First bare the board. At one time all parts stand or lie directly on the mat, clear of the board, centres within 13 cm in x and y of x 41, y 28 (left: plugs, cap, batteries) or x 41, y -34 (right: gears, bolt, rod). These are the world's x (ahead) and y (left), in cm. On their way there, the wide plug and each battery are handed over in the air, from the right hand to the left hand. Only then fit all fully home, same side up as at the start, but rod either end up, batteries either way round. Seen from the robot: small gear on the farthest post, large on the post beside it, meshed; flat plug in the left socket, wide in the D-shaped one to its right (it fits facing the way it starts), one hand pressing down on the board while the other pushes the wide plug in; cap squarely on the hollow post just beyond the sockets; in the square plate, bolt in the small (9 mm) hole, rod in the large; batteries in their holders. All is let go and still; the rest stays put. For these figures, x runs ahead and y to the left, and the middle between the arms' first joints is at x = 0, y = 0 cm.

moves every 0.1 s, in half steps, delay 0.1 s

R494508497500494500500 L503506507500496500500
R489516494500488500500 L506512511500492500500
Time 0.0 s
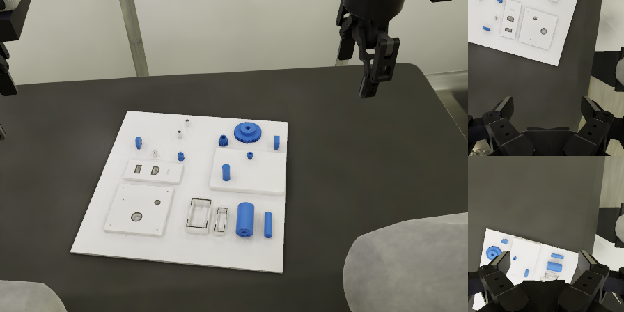C548 R546597377501600502518501402085e564514259 L423598357502600500517500401085e441514240

R472538485500474500495 L515532533500478500493
R459560479500462500495 L524552551500468500493
R465556482500468500500 L523552544498472500500
R463560479500466500500 L526562551496468499494
R463562479500462500500 L527568557496462497494
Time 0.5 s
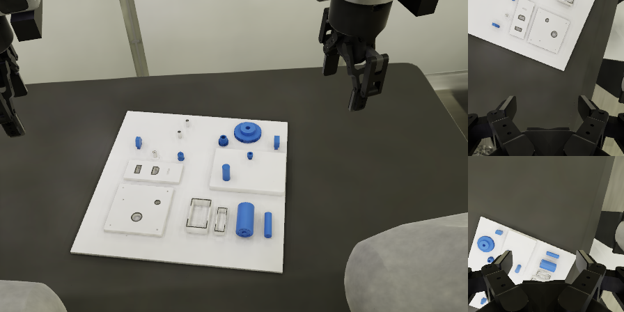C548 R541603374502600501532501405080e566514259 L425602362501600502529502404077e441512245

R465556482500464500500 L525560555496464497500
R461562479500460500492 L526564561496462497494
R457566478500458502492 L529566568496458497494
R463560481500462502494 L526558563496462497500
R461564481498462502500 L529562566496462497493
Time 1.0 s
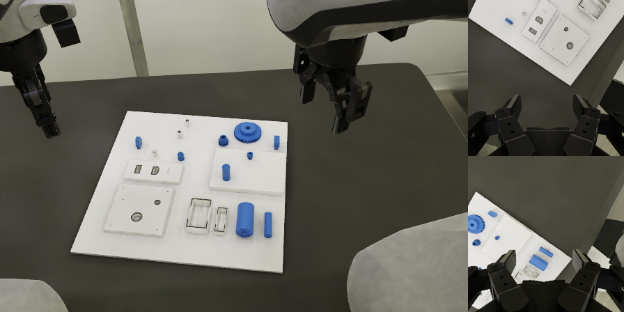C548 R535612371501600502553501415072e569514260 L430612371500600502549502413066e441508258

R457568480498460502500 L531566570496458497493
R460562483498464502500 L527560566496462497500
R457566480498462502492 L529564568496460497494
R455568478498458502492 L530568572496458497494
R461562481498462502495 L525562565496462497500
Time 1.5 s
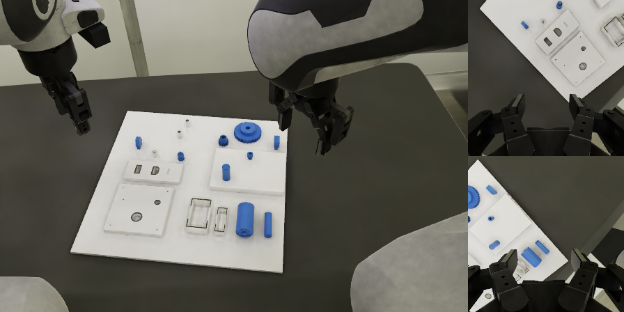C548 R528621368501600502571500429066e570512265 L435622381500600502568501427055e440506273

R457566478498460502500 L527566569496462497494
R455568478498458502500 L526570573498460500494
R461562479498464502500 L521562566498464502500
R459566477498462502492 L523568569498462502493
R455568476498460502492 L526570571498460500493
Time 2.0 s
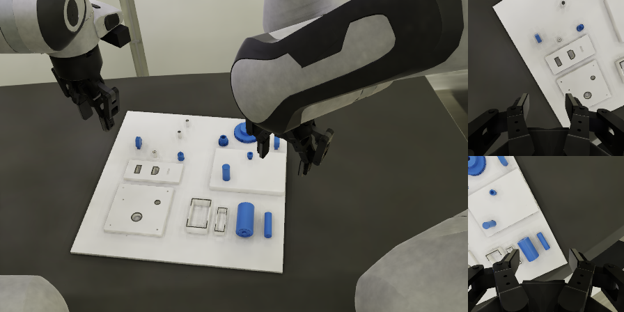C548 R521631364501600502585500448062e570509273 L440632391501600501584500445046e437508289

R459562479496464501495 L523564565498464500500
R457566477496462499500 L527568569498462500494
R455570476496460499500 L528572572498460500494
R461564479496464501500 L529566566498464500500
R463568479496466501492 L528570562498468502495
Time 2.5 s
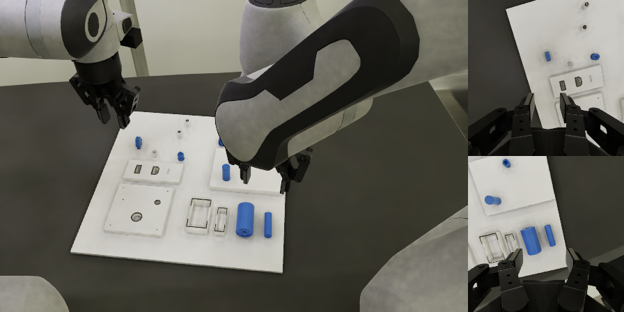C548 R514641360501600502595500469055e566507282 L444641401501600501594500467034e435512304

R468566482496470501492 L523568557498472502495
R472564485498474502495 L518564552498476502500
R476558486498478500500 L513556545500478502500
R480548486498482500500 L508548538500482502500
R486542489498486500500 L505542529500488502500
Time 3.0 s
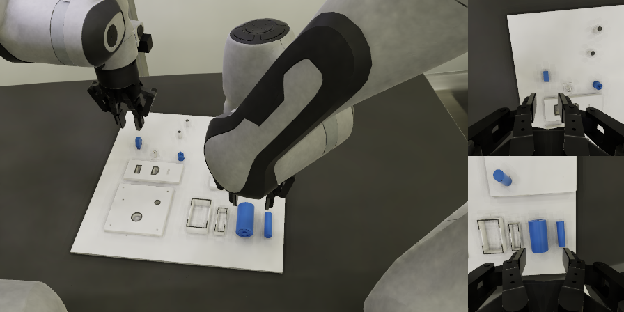C548 R509650358500600501599500485047e559506292 L448651409501600500599499483029e434517316

R489536494498490500500 L502536523500492502500
R490534496498492502500 L501534518
R492532497498492502500 L502534514
R492532497498494500500 L502534514502496502500
R492532497 L502534513
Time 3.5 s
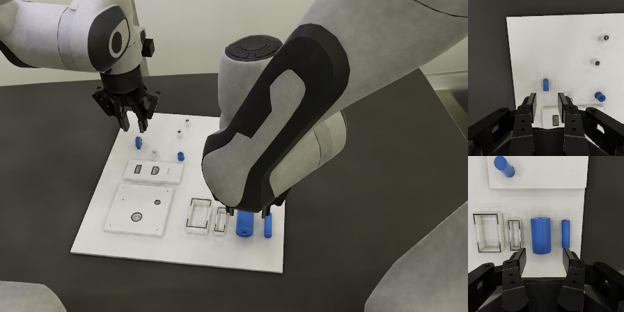C548 R508654357500600501600500490048e555506297 L449655411501600500599499487029e434520320

R492528499498494500500 L500530512
R492522499 L500524510
R492516501 L500518510
R492512501 L498514510
R494510501 L498512510
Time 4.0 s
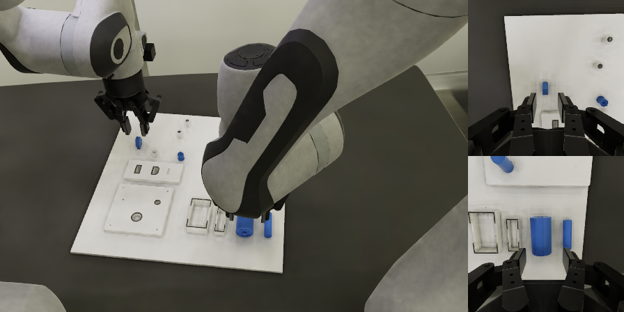C548 R507657357501600500600499491048e553506300 L449658412501600500599499488029e434521322

R494510501 L499512508
R494510499 L501512506
R496508499 L501510504
R498504500 L501506504
hold
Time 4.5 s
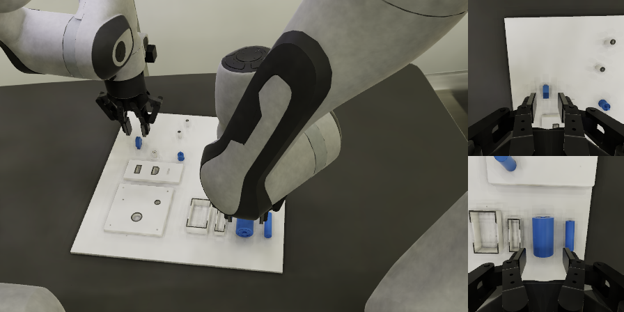C548 R507658357501600500600499493048e552507302 L449659413500600500599500488029e434522323

hold
hold
hold
hold
hold
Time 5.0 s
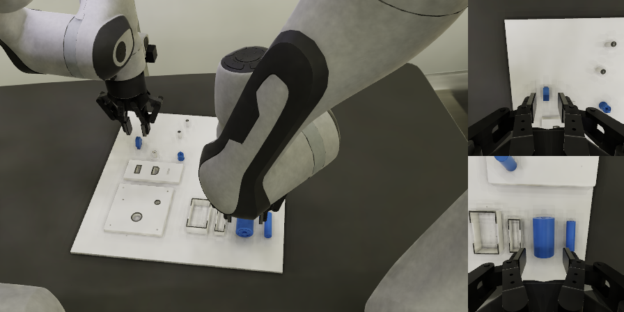C548 R506658357500600500600500493048e551507302 L449659413500600500599500488029e434523324

hold
L499498496
L499498496
hold
L499498496
hold
L499498496
hold
L499498496
L499498496
hold
hold
R503502496
R503502496
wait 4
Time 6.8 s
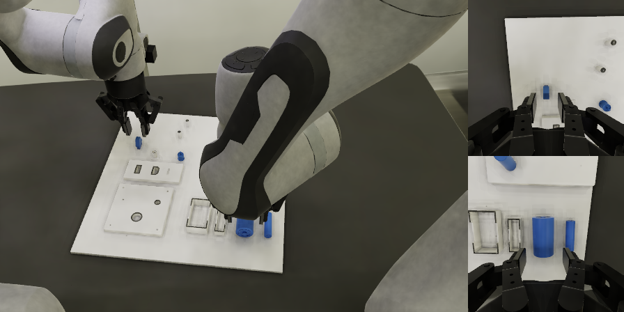C548 R507658357500600500600500493048e551507302 L449659413500600500599500488029e434522323

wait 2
R498508500 L500510500498498500500
R498516500 L498518500
R498524502 L498526500
R498530502 L500532502
R497530504 L501530506
R497532504 L503532509
R497532504 L504532511
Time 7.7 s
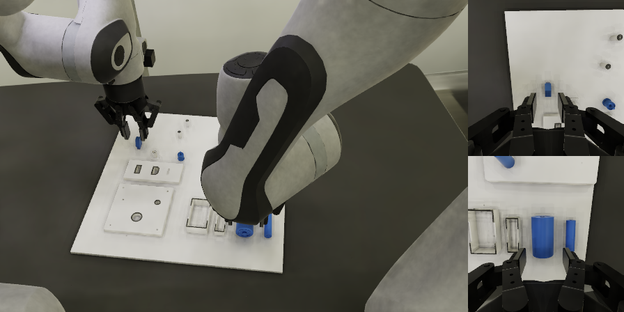C548 R507660356500600500600500493048e550507304 L448661411500600499599500489029e434523324

R495530505 L504532513
R495530505 L504528513
R495532505 L504522513
R495530507 L504518513
R495526507 L506514515
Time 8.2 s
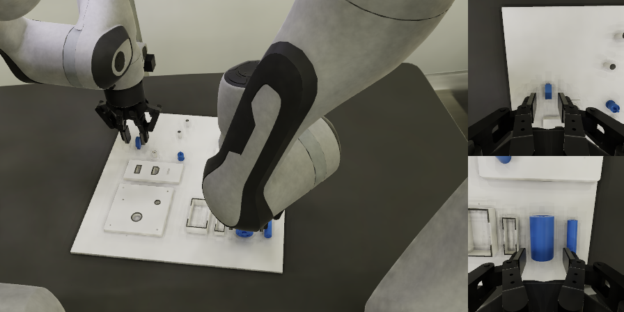C548 R507663356500600500600500493048e548508307 L448663411500600499599500489029e434524325

R495520507 L506514515
R494516509 L506514515
R494512509 L504514513
R494512511 L504512511
R494512509 L502506511
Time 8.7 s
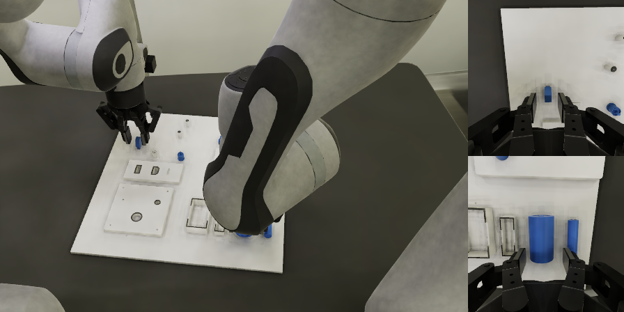C548 R507665356500600500600500493048e546508309 L448665412500600499599500489029e434525326

R497510508 L503502507
R499506506 L501498504
R501502504
L498496498
L499498496
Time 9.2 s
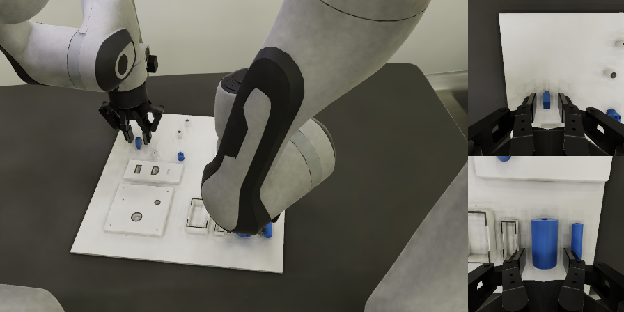C548 R506667357501600500600499493048e544509311 L449665413500600500599500489029e434526327

L499498496
L499498496
L499498496
L499498496
L499498496
L499498496
L499498496
L499498496
L499498496
L499498496
R501500496 L499498496
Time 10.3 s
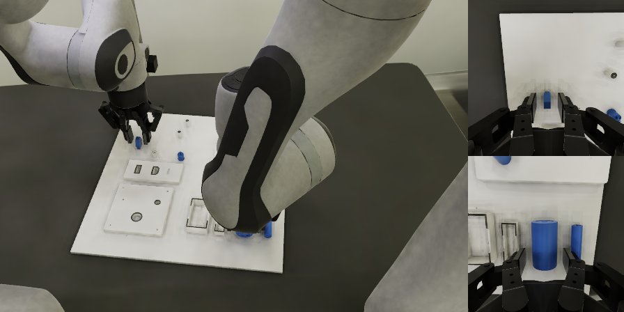C548 R506666357500600500600500493048e545509311 L449665413500600500599500489029e434526327

R503500496 L499498496
R503500496 L499498496
L499498496
hold
hold
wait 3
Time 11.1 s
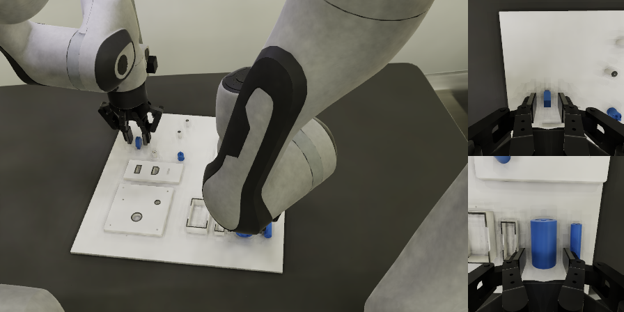C548 R506666357500600500600500493048e545509311 L448665413500600499599500489029e434525327

hold
hold
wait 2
L500500502500498500472
L500500502500498500472
L500500502500498500476
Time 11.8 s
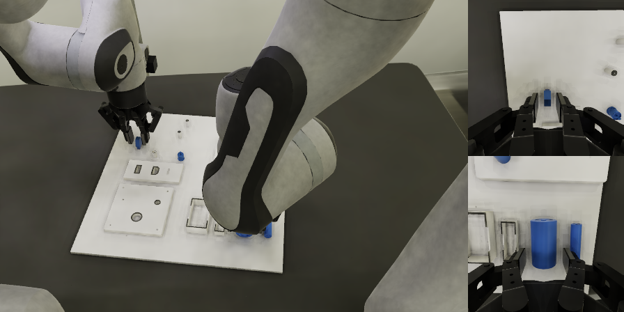C548 R506666357500600500600500493048e545509311 L448665412500600499599500489020e434525327

L502500502500500500486
L502500502500500500491
L502500502500500500491
L502478500500500500491
L500456500
L474428487
L450408473
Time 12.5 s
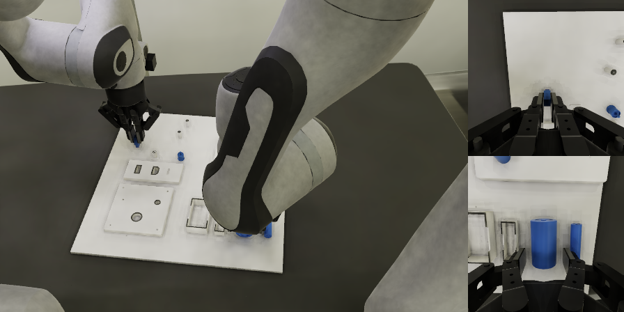C548 R506666357500600500600500493048e545509311 L448663413499600499599501489009e434524325

L430424458
L418450445
L417478437
L440496447
L443512452
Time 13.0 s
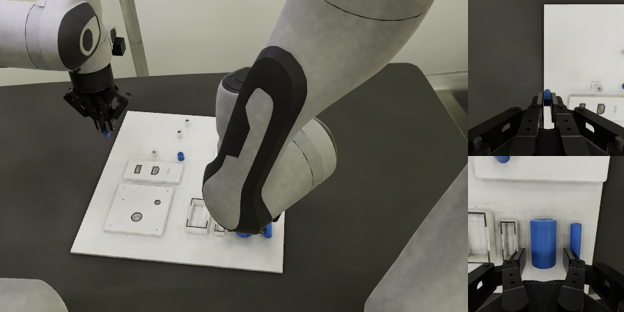C548 R507666357500600500600500493048e545509311 L433652407498600499600502491009e431517315

L446522460503502494491
L451526467505502495491
L463538478505502495491
L480546488507504495491
L494544499507504495491
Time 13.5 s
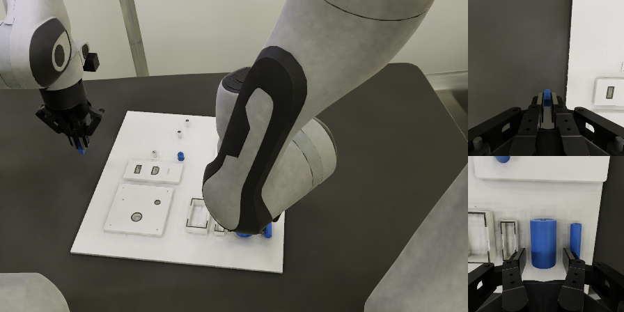C548 R507666357500600500600500493048e545509311 L423655399498600497600502491009e429516313

L503548507505504495491
L504548511505504497491
L504546513505504497491
L502542513505504497491
L502534514
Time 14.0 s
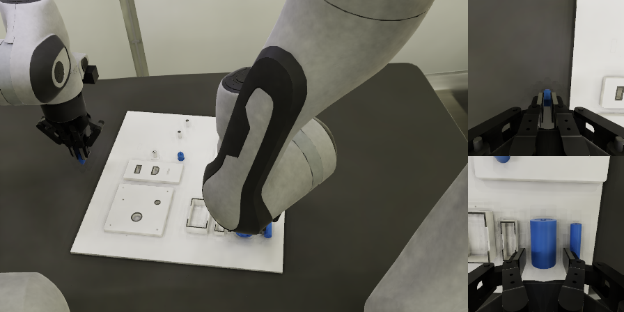C548 R507666357500600500600500493048e545509311 L422661397499600498600501491009e428517315

L502530514504504499491
L501526516504504499491
L501526516504504499491
L501526516504504499491
L501526516504504499491
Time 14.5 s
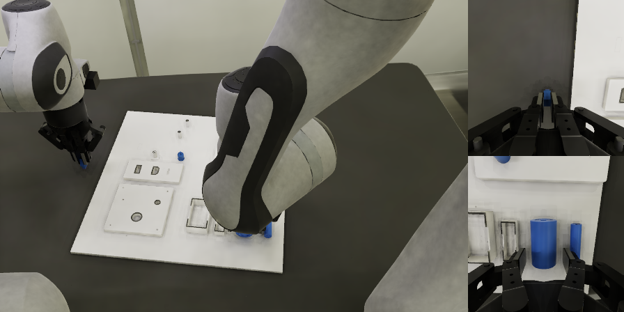C548 R506666357500600500600500493048e545509311 L422664397500600498600500491009e427519317

L501526518504504499491
L501522518506504499491
L501520518506504499491
L501518518504504499491
L501516516
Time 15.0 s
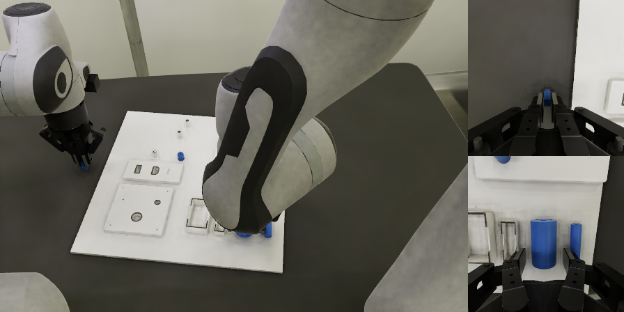C548 R506666357500600500600500493048e545509311 L422665397500600498600500491009e427519318

L501516516
L501514516
L500510512
L500506510
L501506504
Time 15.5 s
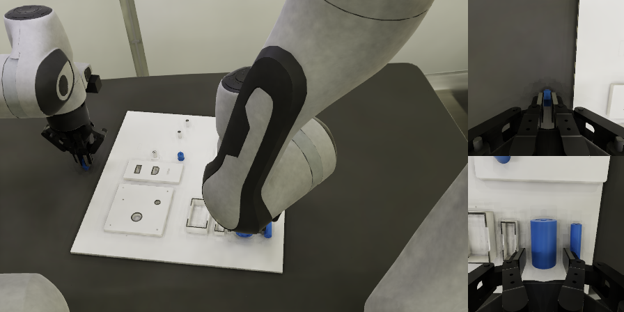C548 R506666357500600500600500493048e545509311 L422667399500600499599500490009e427520320

L502506502
L500506498
L500504498
L500504498
R500500500500500500460 L500502498
R500500500500500500460 L500498498
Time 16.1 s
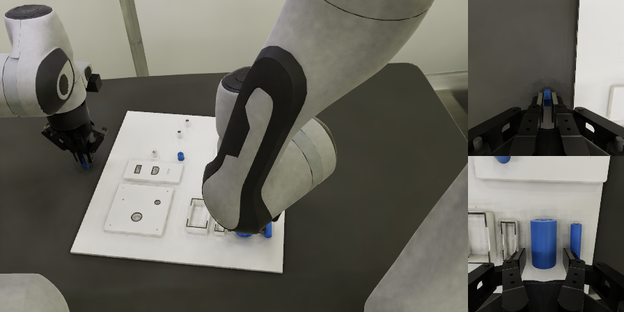C548 R506666357500600500600500493046e545509311 L422667399500600500599500489009e427521320

R500500500500500500460 L500498498500500500514
R500500500500500500466 L500498498500500500513
R500502498500500500470 L500498498500498500512
R500502500500500500470 L502496498
R500482500500500500470 L502472500
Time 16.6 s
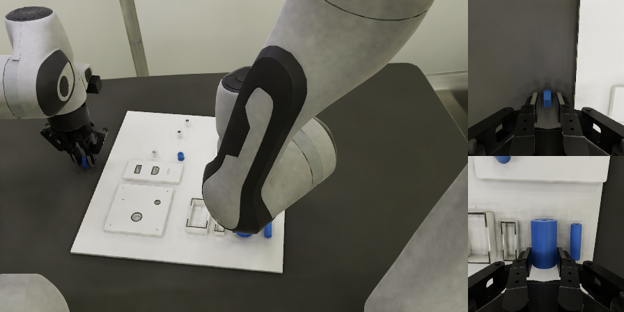C548 R506666357500600500600500493031e545509310 L422668399500600499599500489022e427521320

R500462500 L502452500
R498424502 L507422497500498498500
R497390504501500504490 L514396490499498494500
R491378515501494518490 L542392479499494480505
R488378524501488533490 L566398471501488468505
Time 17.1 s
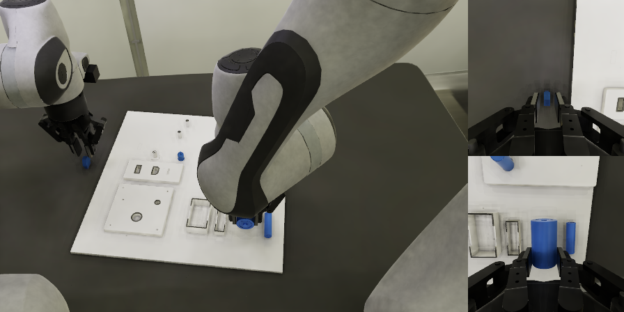C548 R506658358501600499600498492031e551507303 L423661401502600501600498491022e428519317

R486410534499484544490 L582414461501486460507
R484442536496480550490 L585430452499486457500
R488476520496484538490 L559454453499490469500
R486494522496482536490 L561456454499490469500
R479500529495480540490 L569454455500488464500
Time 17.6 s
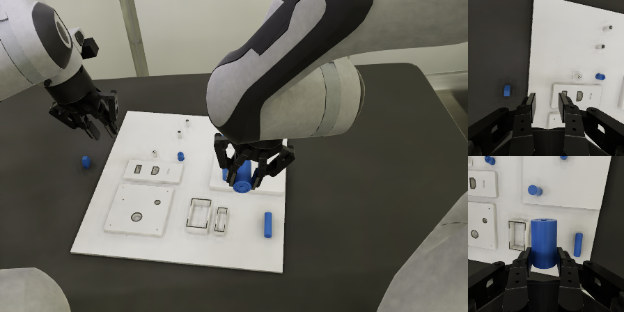C548 R505643365477597497597523499031e566506294 L437649400526596505597474500030e430513308

R477500527499484530490 L553460460499492471500
R479502539499484532490 L560454459501492470507
R478502545498482536490 L568450459502490466507
R477504553497480544490 L582444457501488458509
R479504563496478546490 L587440454502486454500
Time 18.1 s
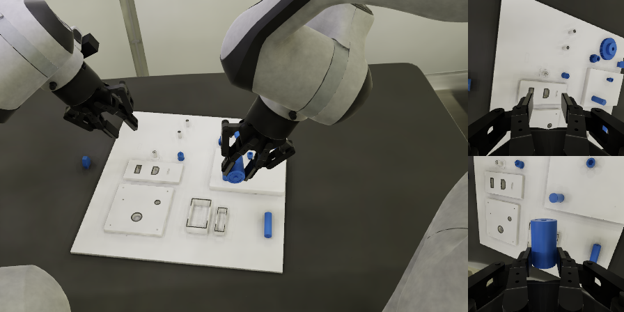C548 R502641370454588491588547506031e567507300 L449643398546588510588453507038e432512304

R482506568498478546490 L589440454504486454506
R482510572500478547490 L589440454504486454500
R486516557503484529490 L562454460503490468500
R489522555504484525490 L563458462503492468500
R485522550502484527490 L571460465504490466500
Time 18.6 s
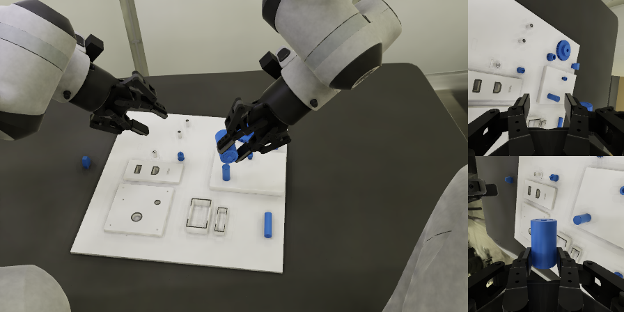C548 R499639379430570482569572512031e558508311 L465636395566572518571431514045e434510299

R489518543502486525490 L567464467503492470500
R499522540503490517490 L566478471502496478505
R503524533502494511490 L561488476501498484505
R500520524503496509490 L558494479500500486500
R499516520503496507490 L554498483500500488500
